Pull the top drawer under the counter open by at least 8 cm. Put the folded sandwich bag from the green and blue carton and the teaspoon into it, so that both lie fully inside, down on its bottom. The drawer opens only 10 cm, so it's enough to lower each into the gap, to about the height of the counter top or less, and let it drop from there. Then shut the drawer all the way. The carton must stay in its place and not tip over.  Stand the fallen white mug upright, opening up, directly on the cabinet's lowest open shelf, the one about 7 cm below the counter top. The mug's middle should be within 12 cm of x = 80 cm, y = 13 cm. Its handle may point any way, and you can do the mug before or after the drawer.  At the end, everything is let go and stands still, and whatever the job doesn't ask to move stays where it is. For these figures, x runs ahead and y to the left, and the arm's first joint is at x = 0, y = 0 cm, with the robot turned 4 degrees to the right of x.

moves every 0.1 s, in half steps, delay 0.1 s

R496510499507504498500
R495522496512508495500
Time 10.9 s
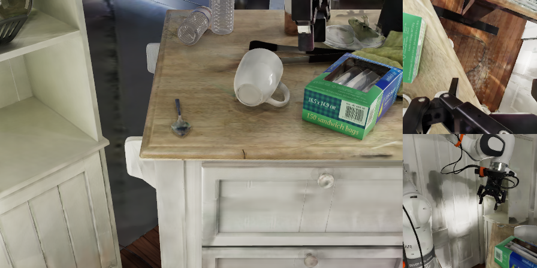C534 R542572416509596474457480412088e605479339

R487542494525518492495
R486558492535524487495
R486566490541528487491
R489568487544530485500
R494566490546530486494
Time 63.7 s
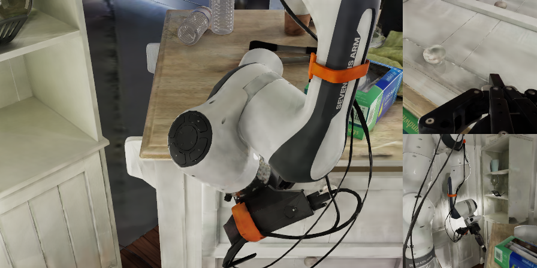C534 R536640414548570553416555503000e555487367

R496504543496496493500
R496504545496496493500
R496504545498496493500
R496504545498496493500
R496504543498496493500
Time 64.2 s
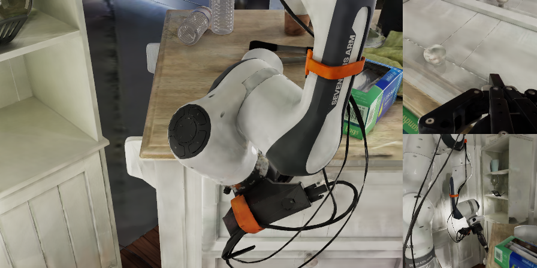C534 R536640417548570553416555503000e555487368

R495504540496496493500
R497504534496496493500
R496504530496496493500
R495504526495496495500
R495504524497496495500
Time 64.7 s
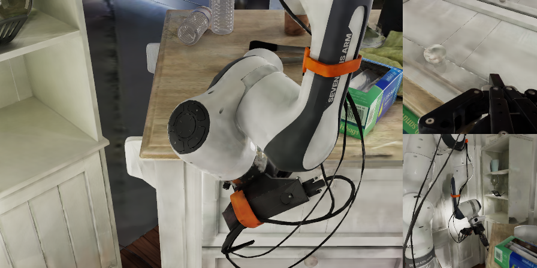C534 R536640420548570553417555503000e555488370

R496504522497496495500
R496504522498496493500
R497504520497496495500
R497502520
R497498520
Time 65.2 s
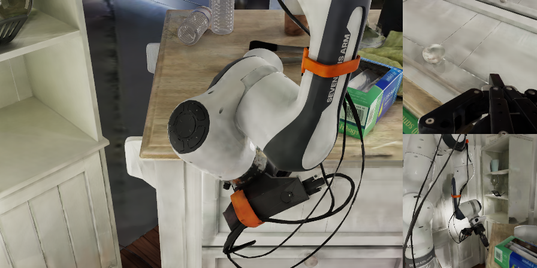C534 R536641421548570553417556501000e554488370

R497498520
R497496520
R497496520
R489484501500502500514
R484470483498504501500
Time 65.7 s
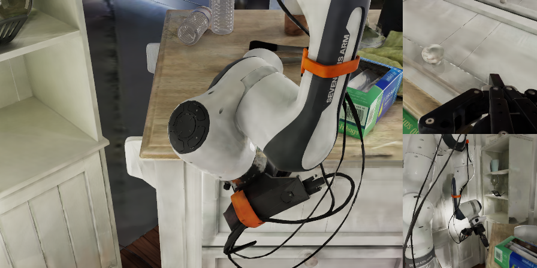C534 R536641421548570552417556500001e554488370

R469442454495508505506
R460414427492512508500
R454386429487516515505
R454364441484518518510
R457352467482520520517
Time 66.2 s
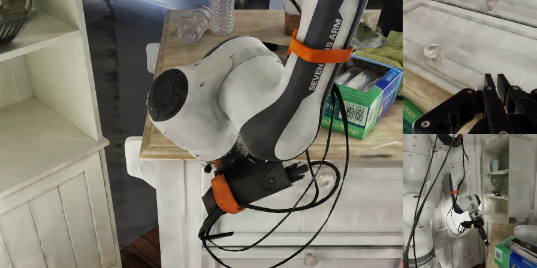C534 R528632416547576544414551503015e560484364

R461346485479522521511
R463354498478524521518
R467364505475524522510
R476386520475526522519
R480402528473526522510
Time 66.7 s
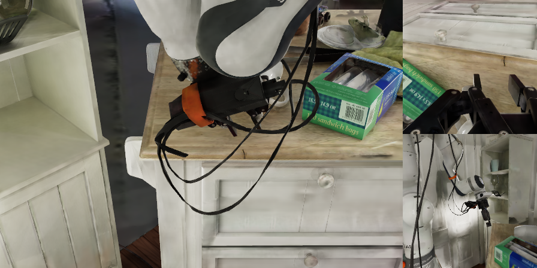C534 R518606418539588529408537511040e577478353

R489426539474524520519
R495444546474522520510
R497466532477518514508
R502480536478516512509
R501490540476516512509
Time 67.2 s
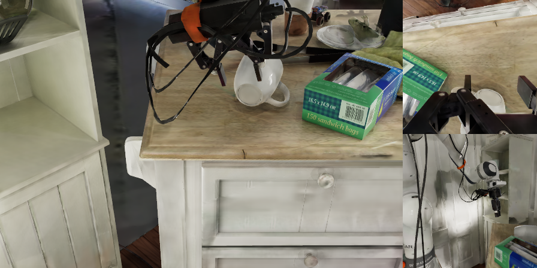C534 R517592432528595514405525520060e582477354

R500498544476516512507
R502502552476516512509
R503504557476514512509
R501506554476514512509
R494506536479510509500
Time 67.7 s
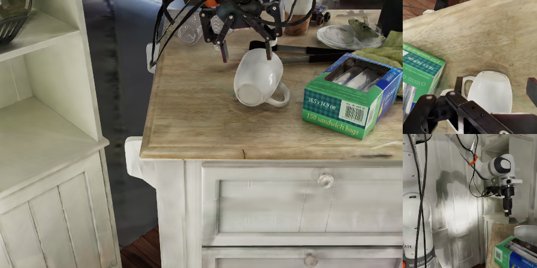C534 R521590447520598503406518528078e579478360

R489506526481510507509
R483506516481508507510
R483504510483506508506
R484504506483506508500
R483504501484506506500
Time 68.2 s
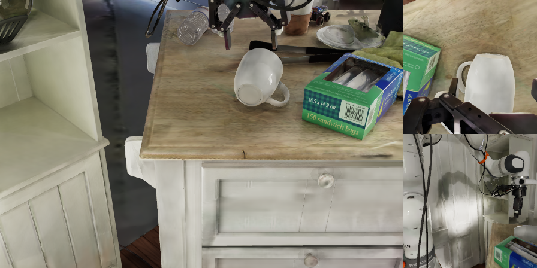C534 R523590458515599496407515532088e576480366

R483504495486504504500
R480504490486504504500
R479504488486502504500
R479504488486502504500
R480504488486504506500
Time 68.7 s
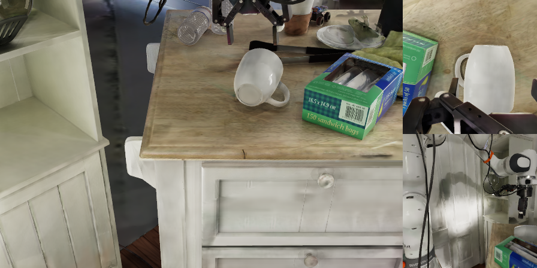C534 R524590462513599494407514534087e574481369

R480504482486502504500
R477504477487502503500
R475502472489500503500
R473502470489500503500
R474502468489500503500
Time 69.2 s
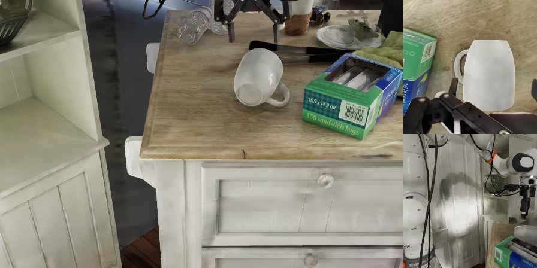C534 R525590465512599492407514535087e573482371

R476502466489500503500
R478502473491500502500
R483502481
R488502490
R495502496
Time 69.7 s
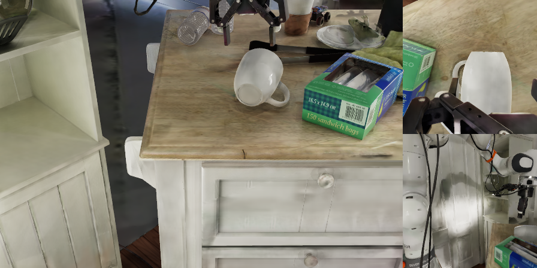C534 R522590461510599488407514535087e572482371

hold
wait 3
R504512499
R504524499
R507548496
R508568494
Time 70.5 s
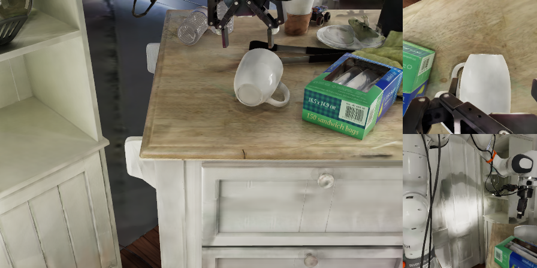C534 R522592460511598487407515534087e571483372

R510578494
R510580494
R510574494
R510566493
R508560492505500504500
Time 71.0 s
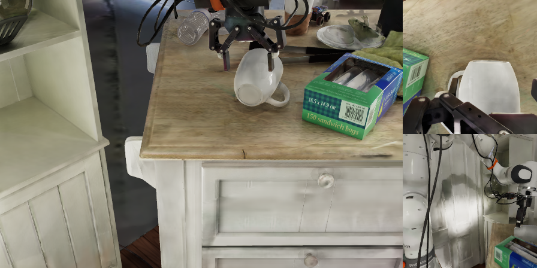C534 R523604459512598486408516535087e569484375

R508554492505500504500
R508546494505500504500
R506540493
R505530495
R504522495
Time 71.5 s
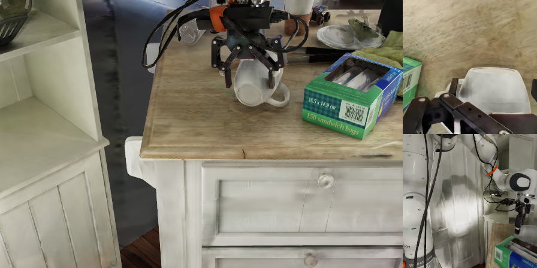C534 R524613459512598486408516535087e567486378

R503514497
R503510497
R503508497503498505460
R503508497503498505460
R503506497503498503460
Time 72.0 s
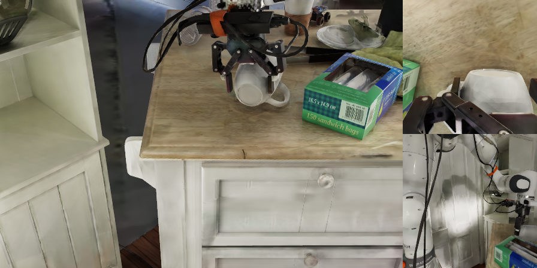C534 R524614458512598486408516535084e566486378

R502506499503498503460
R502506499503498503460
R502506499503498503460
R502506499
R502506499
R502506499
R502506499
R502500499
R502492499
R502472499
R502452499
R502430499
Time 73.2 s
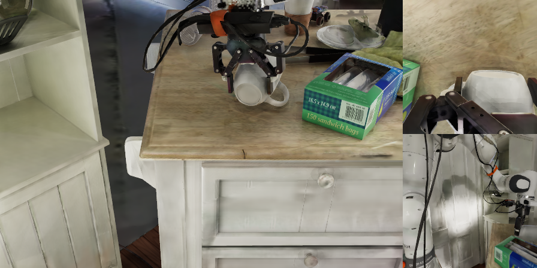C534 R524614458511598486408516535079e566486378

R503410497
R506420493
R505438495
R505460495
R507474498
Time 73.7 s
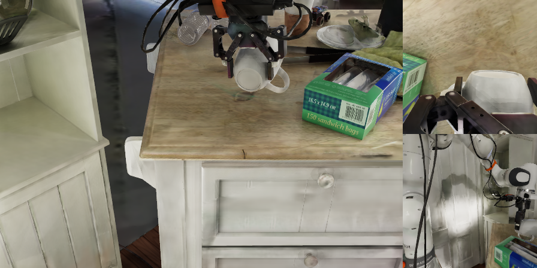C534 R524606458509599487407513536079e570484374

R507478498
R507478498
R506478500
R504482501
R504488501
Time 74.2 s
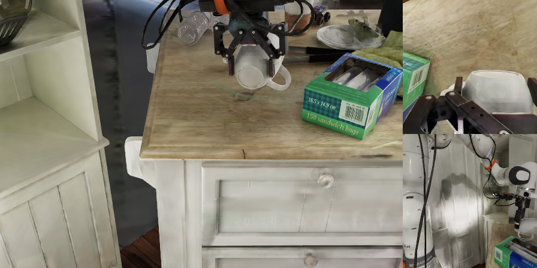C534 R524604458510599487407514535079e570483373

R502494501
hold
hold
R499504502
R499504502
R499504502
R499504502
R499504502
R499504502
R499504502
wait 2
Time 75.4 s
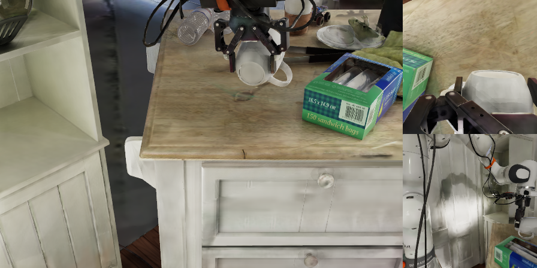C534 R525602458510599487407514534079e571483373

hold
hold
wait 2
R477496494506498502490
R455494483512496501490
R431490472518492501490
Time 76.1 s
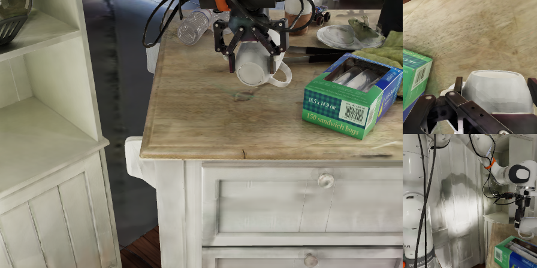C534 R524602458511599488407514534079e571483372

R416488460522490502490
R412486450524490505490
R438486455519492505490
R444486455519492505490
R444486457522492504490
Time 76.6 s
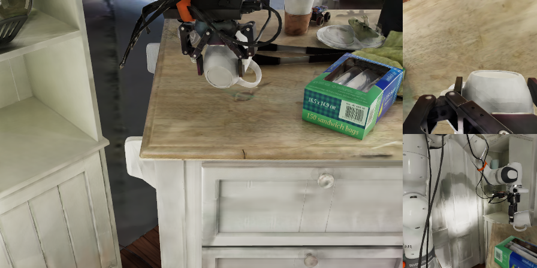C534 R507601453511599500405511531079e569482369

R434486452524490505490
R450490457517492505490
R447492452519490505490
R445494451524490505490
R439496450526488505490
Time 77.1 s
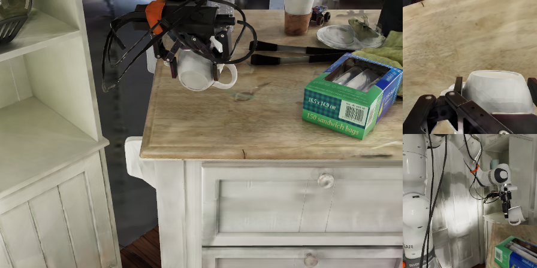C534 R495600447510599514404506527079e568482366

R432500437529486506490
R431502435532484505490
R439504437530484504490
R441508436532484505490
R441512436531482507490
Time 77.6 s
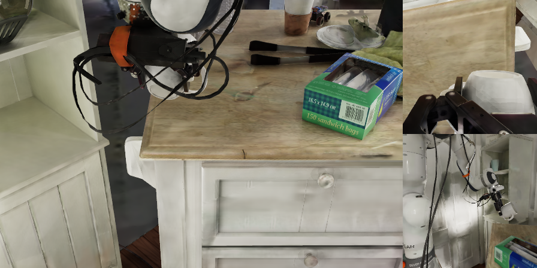C534 R481600438508594534402501519079e565482363

R446516439529484506490
R443522436529482506490
R439524435530482504490
R443524438528482504490
R439526435529482502490
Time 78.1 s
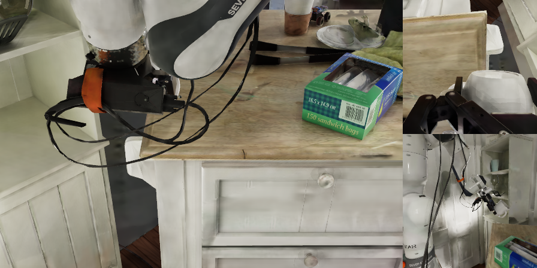C534 R469602428501584555400496509079e562483360

R439524437531484500490
R441520444531486500490
R434520448533484501490
R427524450535482500490
R436522461532484498490
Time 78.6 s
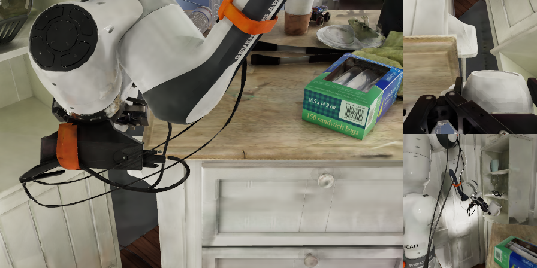C534 R457606417493570571400493497079e553486358

R429532472534484499490
R423538485535484500490
R436534492530486498490
R434542506528488497490
R432546520528486497490
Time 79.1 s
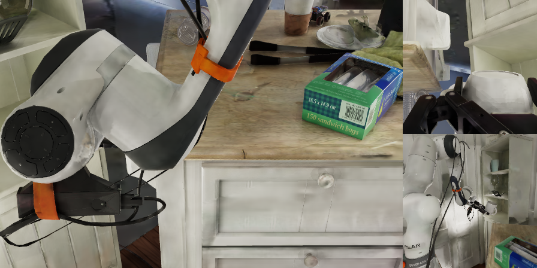C534 R444610413484553583401493486079e541493357

R434544527528488497490
R435550538528488497490
R436552544528488495490
R432554549528488495490
R448546537520490495490
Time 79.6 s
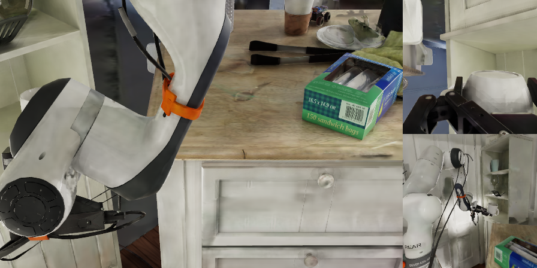C534 R432617419477538590403495477079e529505357

R447546541520490495490
R446544545522490496490
R442542550524490496490
R440544558518492497490
R441542560511496497490
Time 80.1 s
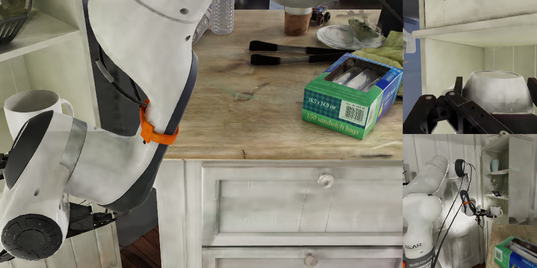C534 R422623429471525592404498471079e520517359

R452534551505498495490
R458536546
R466538540498498493490
R471542537496498491490
R479546529497498489490
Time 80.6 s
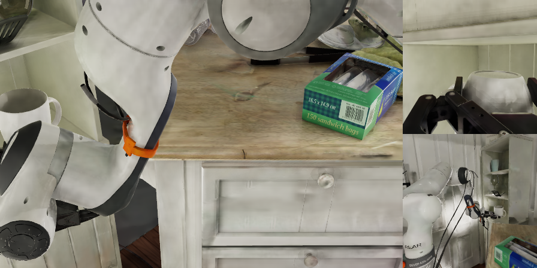C534 R413627437470519594404497471079e514528361

R486548521497498489490
R490548514497498489490
R493546509497496487490
R496540507497496487490
R500536508497498489490e500518523
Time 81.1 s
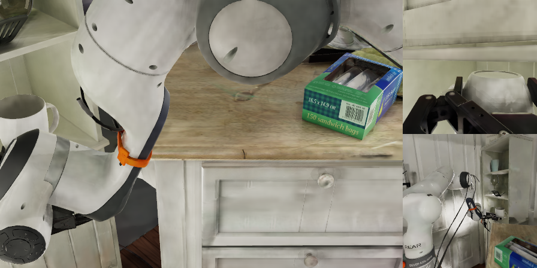C534 R411632440471519594404496471079e513534363

R502536509495498488490e500516523
R504534507495498488490
R507528506497498489490
R505524504497498489490
R506522502497500489490
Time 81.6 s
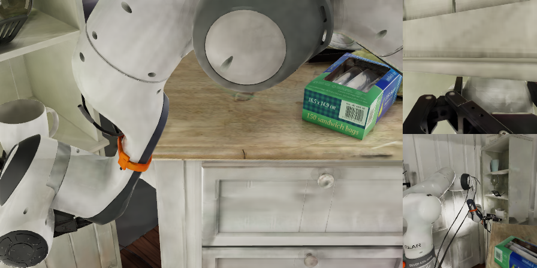C534 R410634441470519593405497470079e512537364

R506520502495500488490
R506518502495500488490
R505516504496500491490
R505512504498500493490
R502508501
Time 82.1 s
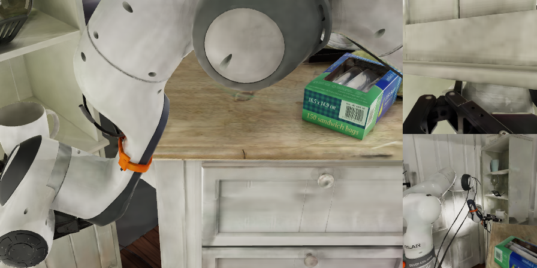C534 R411636441471521593405500470079e512537365

R501506498
R501506498
R501506498
R501506498
R501506498
R501506498
R501506498
R501504498
R501504498
R501504498
R501504498
R501502498498500499514
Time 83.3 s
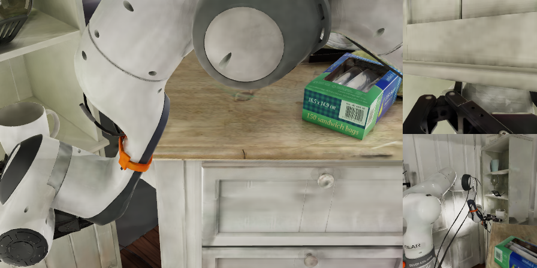C534 R411636441471521593405501470079e512537365

R501500498498500499509
R506492485498500499509
R511482474
R522468452
R532454430
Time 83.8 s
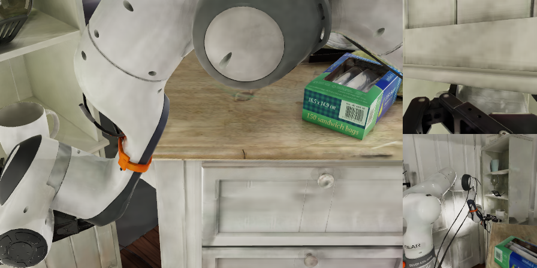C534 R410637439469523592405501468088e512537365

R536452437
R548432424506504500500
R557420414506506502500
R566402406506506502500
R567386402506506502500
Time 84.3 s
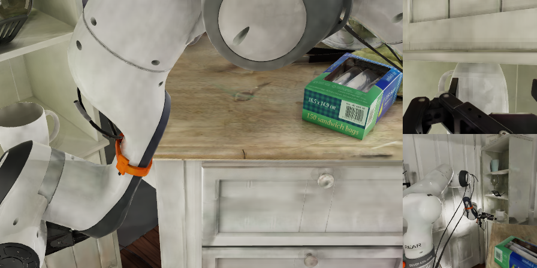C534 R410633427468525592406501467088e513531361

R561404432506506502500
R555430466506506500500
R550456493507506498500
R544474506507506498500
R539480509507506498500
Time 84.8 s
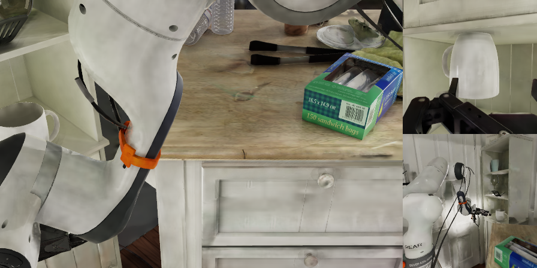C534 R414622414468525592406500467088e518519355

R535478508506506500500
R527478506504504501500
R516482502
R508488500
R502496499
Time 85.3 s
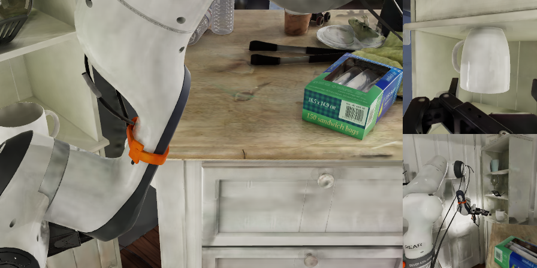C534 R419619415471523593405502469088e519517355

hold
R498504499
R496504499
R496504499
R494504498
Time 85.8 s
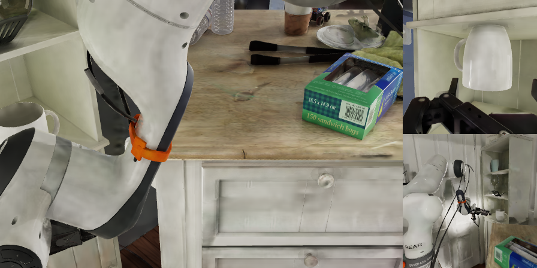C534 R419619415471523593405501470088e520516355

R494504498
R496504499
R496504499
R496504501
R496504501
R496502501
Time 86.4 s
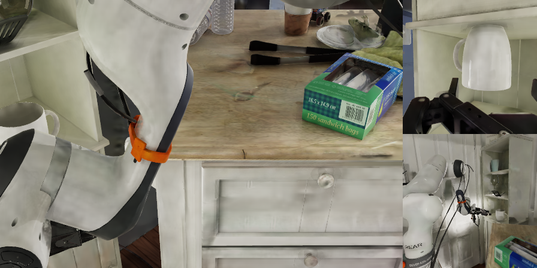C534 R419619415470523593405501469088e520516354

R496502501
R496500501
R496500501
R496498501
R496500501
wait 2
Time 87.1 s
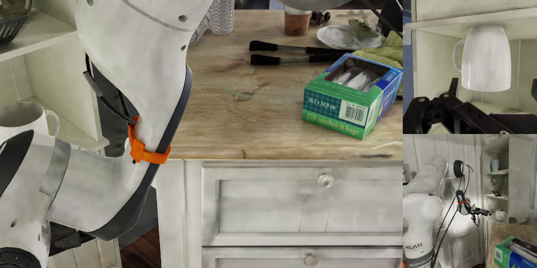C534 R419619415470523593405500470088e520516354

hold
hold
hold
hold
hold
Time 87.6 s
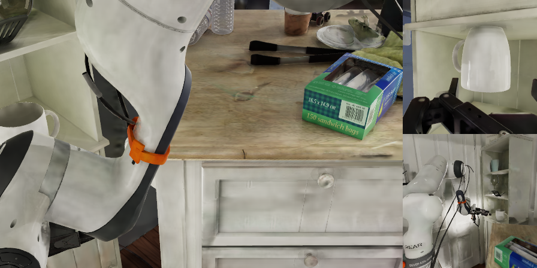C534 R419619415470523593405500470088e519516354

hold
hold
hold
hold
hold
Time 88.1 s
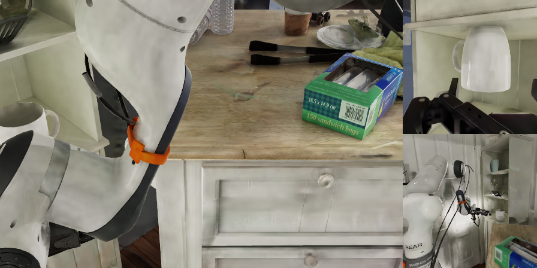C534 R419619415470523593405500470088e519516354

hold
hold
hold
hold
hold
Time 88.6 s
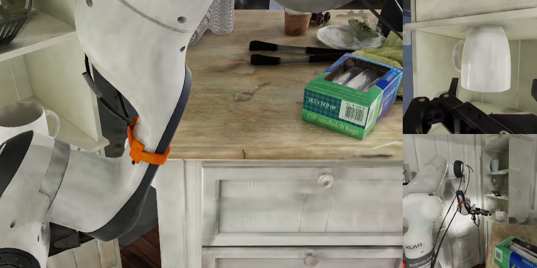C534 R419619415470523593405500470088e519516354

done
